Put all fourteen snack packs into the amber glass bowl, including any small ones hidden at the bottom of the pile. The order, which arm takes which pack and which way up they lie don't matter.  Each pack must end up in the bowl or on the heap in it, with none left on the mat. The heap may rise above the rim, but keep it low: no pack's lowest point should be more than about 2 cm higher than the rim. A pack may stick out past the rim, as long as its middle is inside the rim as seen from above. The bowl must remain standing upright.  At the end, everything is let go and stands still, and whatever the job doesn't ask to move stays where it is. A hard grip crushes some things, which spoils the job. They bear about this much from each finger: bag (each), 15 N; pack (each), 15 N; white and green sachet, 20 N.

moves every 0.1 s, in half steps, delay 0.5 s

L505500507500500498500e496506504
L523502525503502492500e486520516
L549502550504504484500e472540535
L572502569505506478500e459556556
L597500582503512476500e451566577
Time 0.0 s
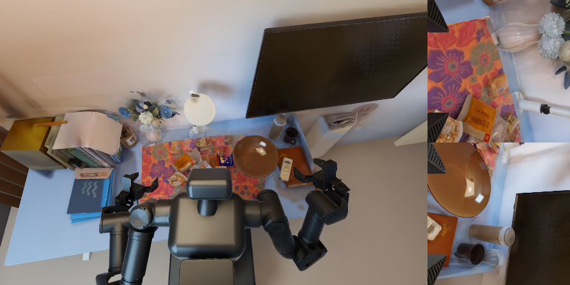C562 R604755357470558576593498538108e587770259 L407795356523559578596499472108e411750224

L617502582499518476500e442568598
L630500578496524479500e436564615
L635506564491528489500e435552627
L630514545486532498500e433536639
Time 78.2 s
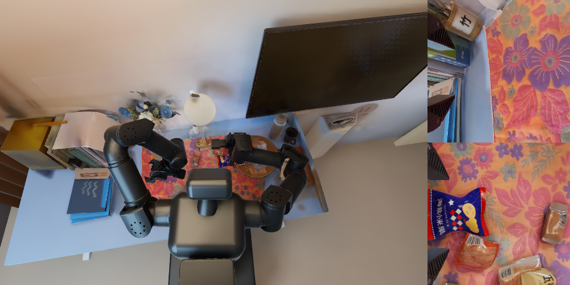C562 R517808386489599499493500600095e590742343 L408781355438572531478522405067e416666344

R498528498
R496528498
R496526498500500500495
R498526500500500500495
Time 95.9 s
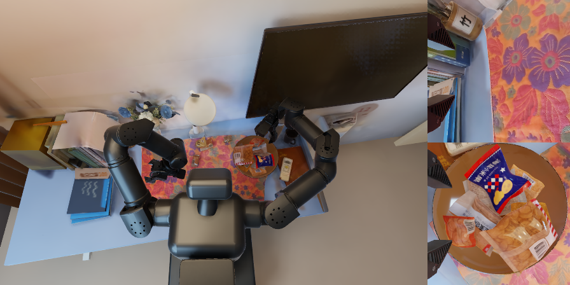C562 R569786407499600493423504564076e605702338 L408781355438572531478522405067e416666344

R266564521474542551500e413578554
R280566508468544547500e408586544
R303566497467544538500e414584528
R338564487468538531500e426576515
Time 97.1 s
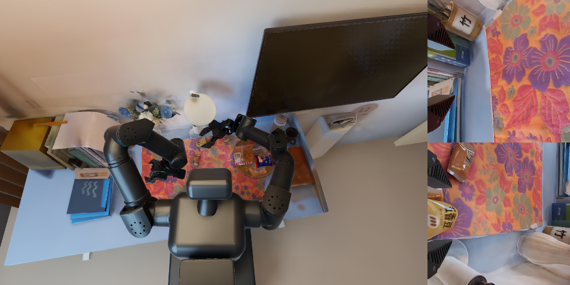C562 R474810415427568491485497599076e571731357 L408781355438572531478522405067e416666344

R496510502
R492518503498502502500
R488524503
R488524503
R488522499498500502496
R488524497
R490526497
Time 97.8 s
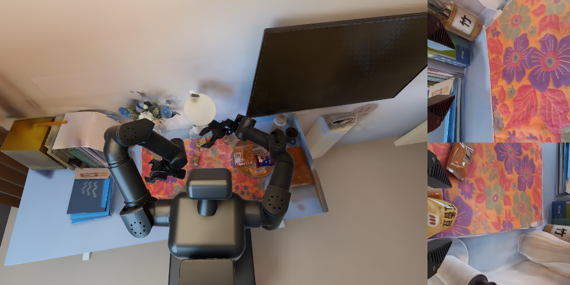C562 R474812416427568492486497599076e570732357 L408781355438572531478522405067e416666344

R490526497
R496516498500500498494
R498506498500500498495
R500502500500500500494
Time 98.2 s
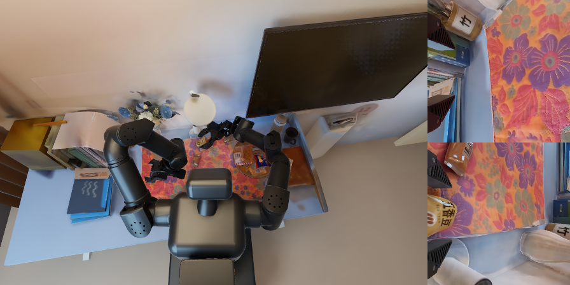C562 R471816416426567491487498599075e566736357 L408781355438572531478522405067e416666344

R500500500500500500494
R502500500500500500494
R500500498500500500494
R502500500500500500494
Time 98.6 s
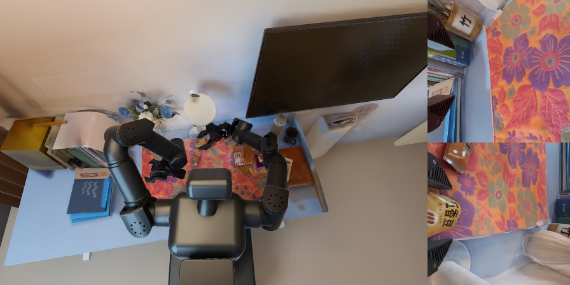C562 R470819416426567491487498599071e563738356 L408781355438572531478522405067e416666344

R502500500500500500494
R500500500500500500495
R500500500500500500495
R506490501500500500507
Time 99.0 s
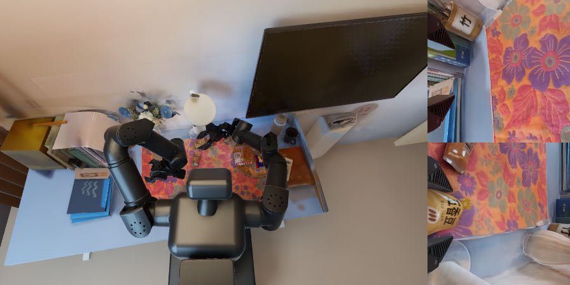C562 R470820416426567491487498599065e563738356 L408781355438572531478522405067e416666344

R510478501
R520454504
R524436505
R544424505493510507500
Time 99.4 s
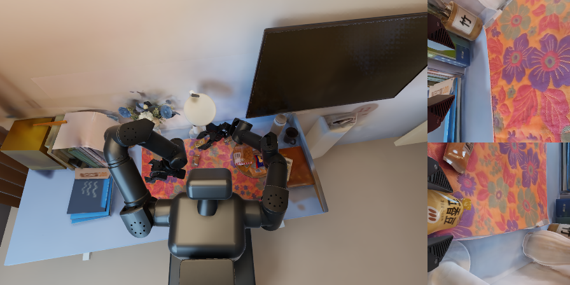C562 R470819416426567491487498599064e564738356 L408781355438572531478522405067e416666344

R558416501486520513500
R570418500484524514500
R565416496486524516500
R538448498493514509500
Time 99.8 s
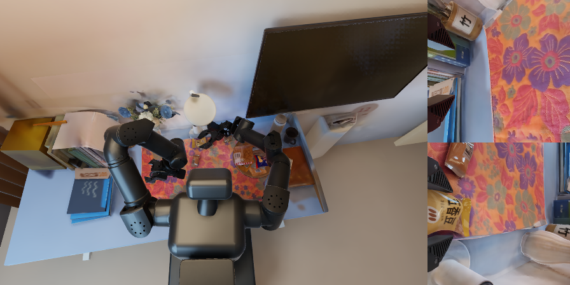C562 R473814416426567491487499599064e569734356 L408781355438572531478522405067e416666344

R512480499
R494494497
R496496500
R496498500
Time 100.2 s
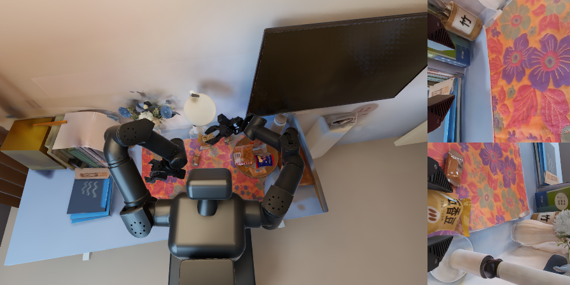C562 R484799416420560495500508600064e583728353 L408781355438572531478522405067e416666344

hold
hold
hold
hold
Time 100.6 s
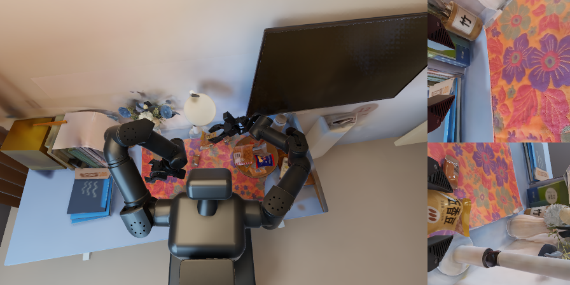C562 R488795416419558497504510599064e589726350 L408781355438572531478522405067e416666344

R516496502500500502500e509502495
R561490509501500506500e531506477
R627484513507500511500e558510454
R691488506509500509500e580510433
R735494485512498501500e588506416
R759500456513494493500e586498403
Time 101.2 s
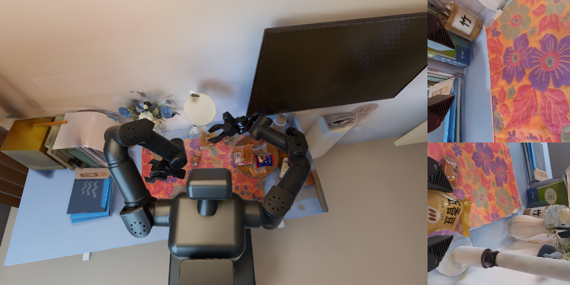C562 R487794415418558497503510599064e590726349 L408781355438572531478522405067e416666344

R758504427512492487500e578490400
R736506413508492483500e563484409
R689506417504494482500e547480425
R617504443502496486500e528486453
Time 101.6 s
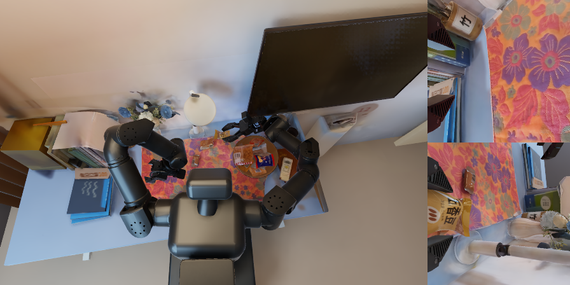C562 R514790415415553496499505600064e601727340 L408781355438572531478522405067e416666344

R549502476501498494500e510494479
R511500495
hold
hold
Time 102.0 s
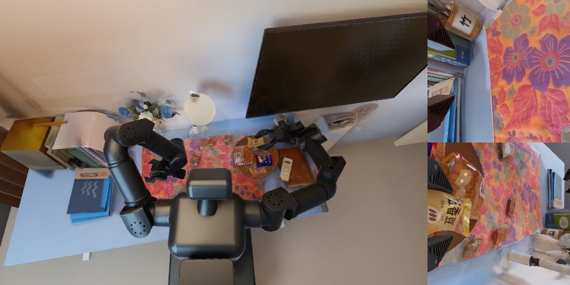C562 R562790400421560494491498600064e615725323 L408781355438572531478522405067e416666344

hold
hold
hold
R500512500
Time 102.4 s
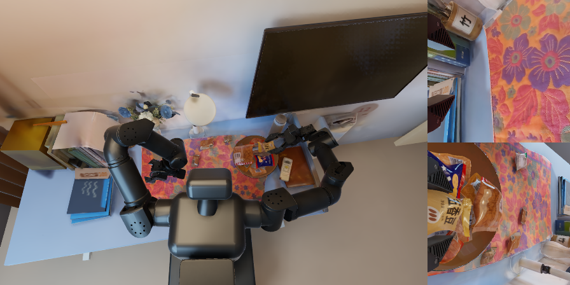C562 R572790395423564494490498599064e618724318 L408781355438572531478522405067e416666344

R500524500
R500532498
R500532498
R500532498
R500532498
R500532500
R500532500
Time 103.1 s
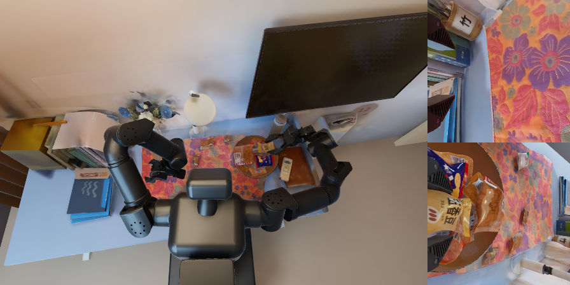C562 R572793395423564494490498599064e617725319 L408781355438572531478522405067e416666344

R500518500500500500514
R500506498498500500513
R500496500500502500510
R500490500
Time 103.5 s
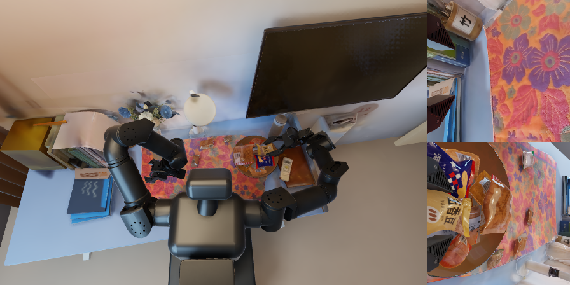C562 R573799395423564493490498599064e615728321 L408781355438572531478522405067e416666344

R502456498
R502424500
R475410509504500486525
R448416512505502472525
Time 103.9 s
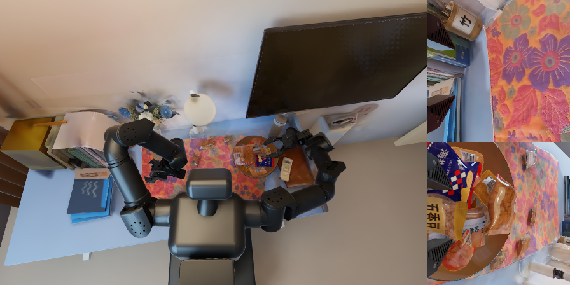C562 R572802395423564493490498599074e615729321 L408781355438572531478522405067e416666344

R428410512508500469521
R430410512508500469509
R455440509508498483500
R481472504507498495500
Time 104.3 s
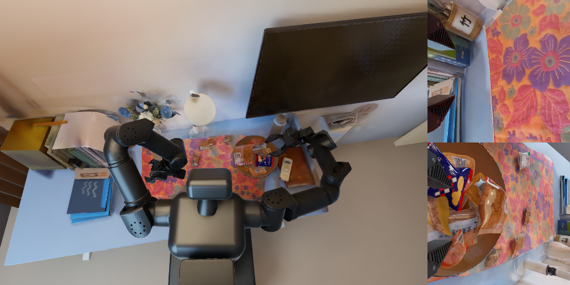C562 R572794395424565494491499600078e617724318 L408781355438572531478522405067e416666344

hold
hold
hold
hold
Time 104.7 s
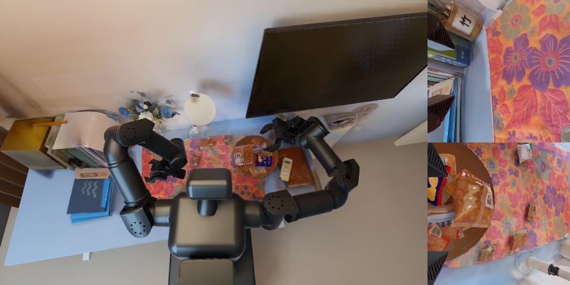C562 R560779397439579496492498600101e621715313 L408781355438572531478522405067e416666344

hold
hold
hold
R494504501500498500500e497502508
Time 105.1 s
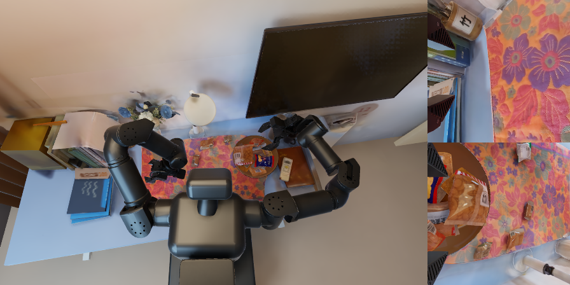C562 R559777397440580498492497600102e620714314 L408781355438572531478522405067e416666344

R473518505501492494500e491504523
R445534510503482488500e481506546
R414548512508474483500e470506565
R394558514513466475500e456504579
R380560512518458470500e443498594
R370558511524452467500e428488600
R370554513530448463500e416476601
R374546513539442460500e402466597
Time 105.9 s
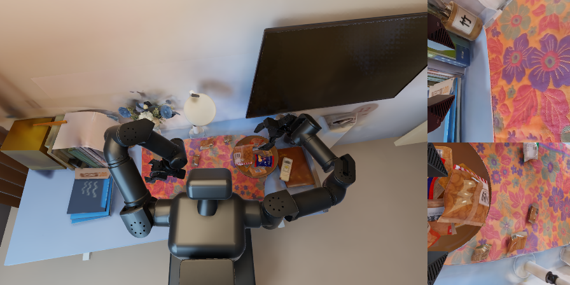C562 R553782399446584495484495599102e618715320 L408781355438572531478522405067e416666344

R381536516545438459500e393454588
R389526515547436459500e384446577
R399516516549436461500e380440562
R408506515549436463500e382438547
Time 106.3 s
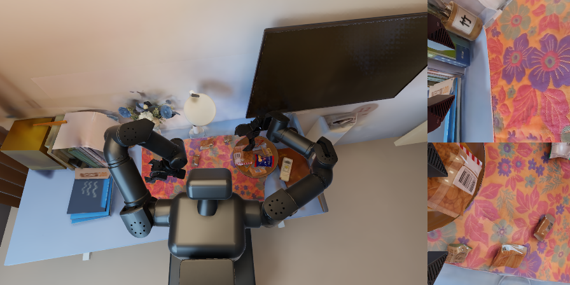C562 R530795402468595497455488588102e606714337 L408781355438572531478522405067e416666344

R420500513546438467500e388440531
R432496510544442471500e395444518
R447494508537450474500e409450507
R459494503529458477500e423460501
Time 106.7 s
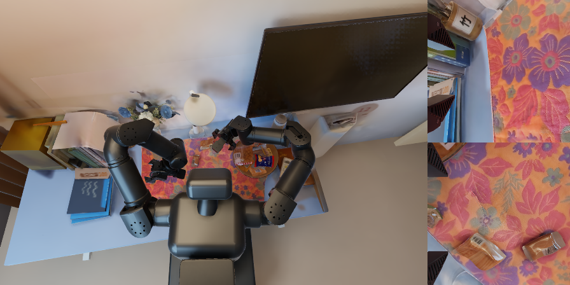C562 R507801407492597521419481555102e585705354 L408781355438572531478522405067e416666344

R471494503522468482500e444470497
R486498500513482489500e466482498
R494500499504494496500e486492498
hold
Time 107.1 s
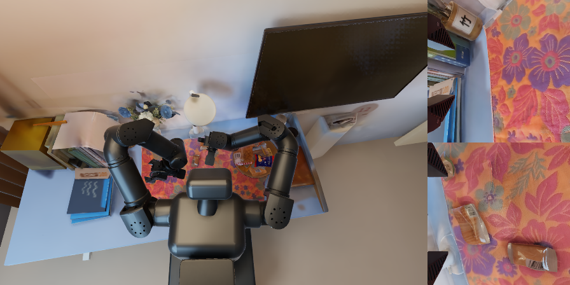C562 R490801410497587550401490512102e564694360 L408781355438572531478522405067e416666344

hold
hold
hold
R500510504
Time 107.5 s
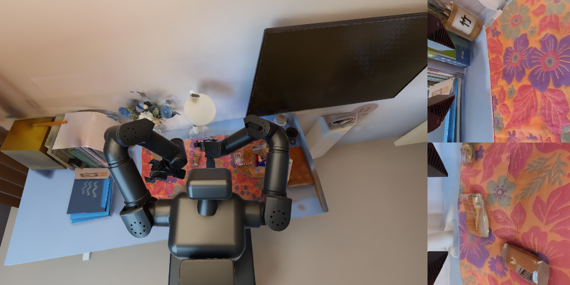C562 R485800411495580560400499492102e553689360 L408781355438572531478522405067e416666344

R499520506
R501528506e513540510
R501530506e519548510
R501532506
R499528506
R499526508
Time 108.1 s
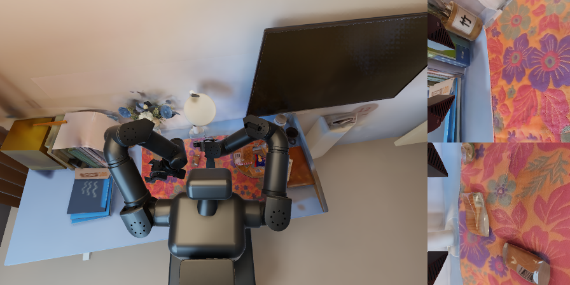C562 R485801411494580560400499492102e553690360 L408781355438572531478522405067e416666344

R499530506e511544505
R499530506e515550506
R502532504
R499528506
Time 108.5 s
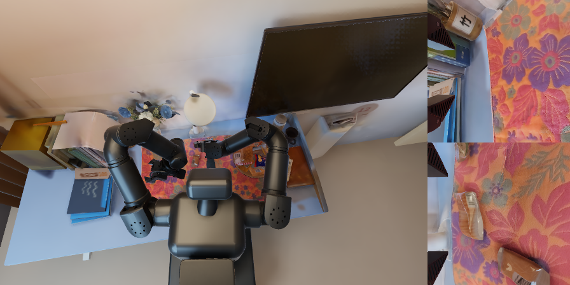C562 R485806413495579560400499492102e555697362 L408781355438572531478522405067e416666344

R499528506
R499528506498502498500e506542501
R501528506e510546499
R499530506498502502495
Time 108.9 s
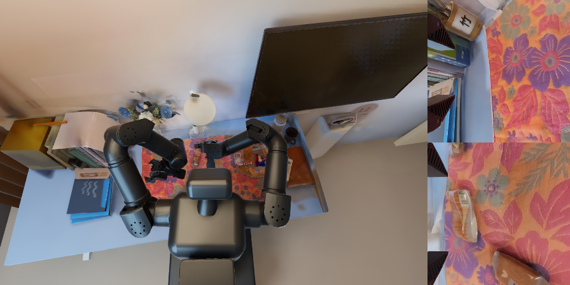C562 R485811415495579560400500492101e556703363 L408781355438572531478522405067e416666344

R500528504500500502495
R499526506500500500495
R501528506500500500494
R500518504500500500494e506528497
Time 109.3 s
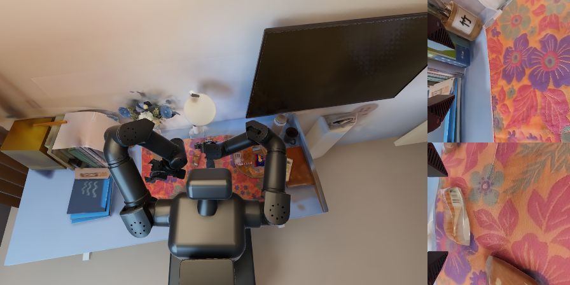C562 R485816416496580560400500492101e555709363 L408781355438572531478522405067e416666344

R502510498498500500494e510520497
R500502498498502500494
R500500500500502500494
R500500500500500500494
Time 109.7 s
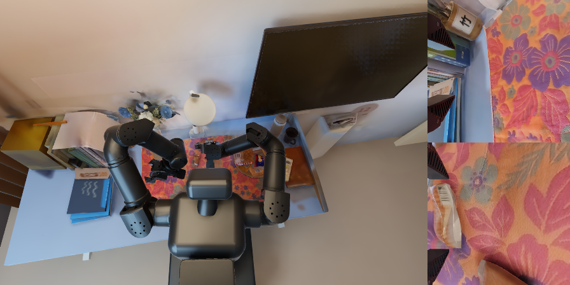C562 R485821418495580560400499493096e556714363 L408781355438572531478522405067e416666344

R498502500500500500494
R500500500500500500494
R500500498500500500494
R500502498500500500494
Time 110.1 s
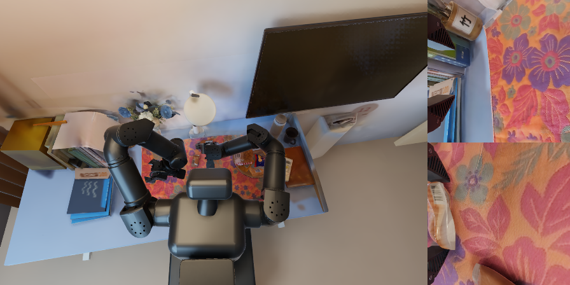C562 R485822418496580560400500493089e556716362 L408781355438572531478522405067e416666344

R500502498500500500494
R500502498500500500507
hold
R500490498
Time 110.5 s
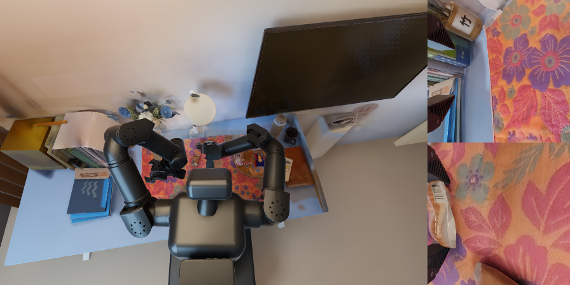C562 R485822418495580560400500493085e556717363 L408781355438572531478522405067e416666344

R500478498
R500454502
R499434508e526474499
R517428506e545470495
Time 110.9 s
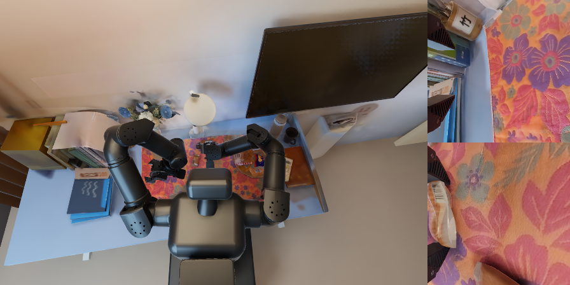C562 R485822418495580560400500493083e556716363 L408781355438572531478522405067e416666344

R536434502498502502500
R546436501
R546432505500502502500
R528458503
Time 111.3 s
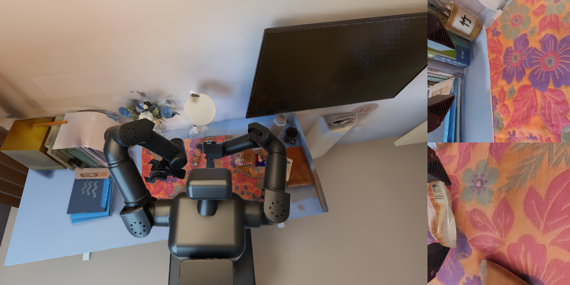C562 R485817417496580560400500493083e558713362 L408781355438572531478522405067e416666344

R509480505
R498494502
R500496504
R500496504
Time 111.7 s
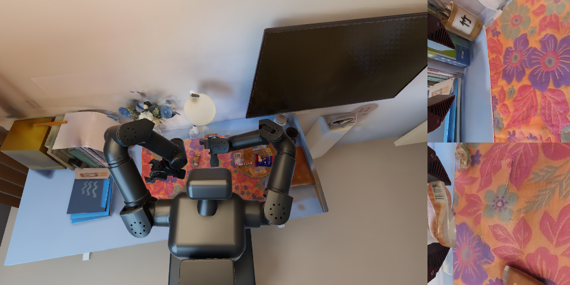C562 R492806417496581558400500493083e567707361 L408781355438572531478522405067e416666344

R500496504
R500496502
hold
hold
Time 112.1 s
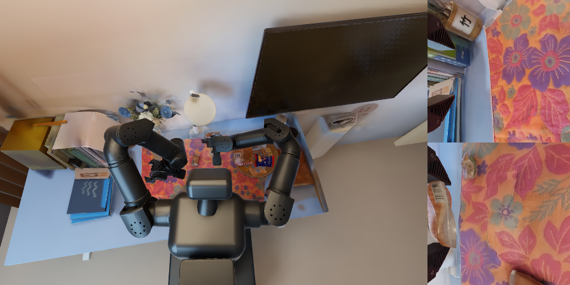C562 R495802417496581558400499494083e571704360 L408781355438572531478522405067e416666344

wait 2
R526498505500506498500e508494497
R597490517497522494500e538476484
R685480524495542489500e577456465
R752468515493558491500e608446440
R776466480489570495500e624446418
R765470440484574502500e624458400
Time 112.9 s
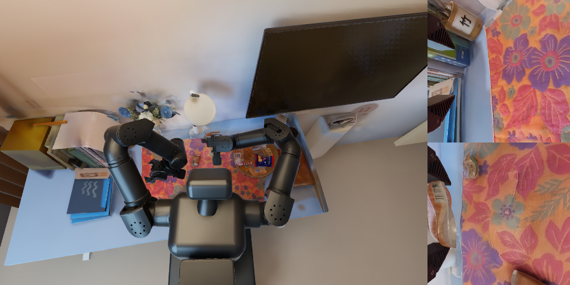C562 R495802417496581559400499495083e573703359 L408781355438572531478522405067e416666344

R716482406481570510500e613476392
R659496394482562514500e592494398
R598504405484548516500e568506417
R548506437488528513500e540508448
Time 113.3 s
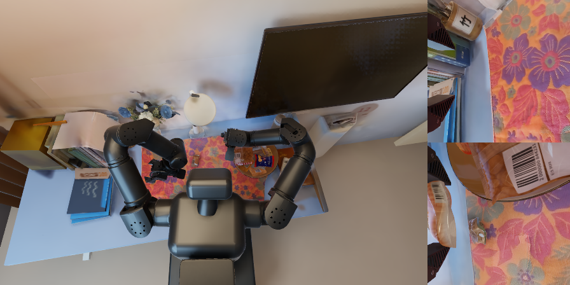C562 R534798419519584552404505526083e587696351 L408781355438572531478522405067e416666344

R517500476497510506500e515504478
R503500494
hold
hold
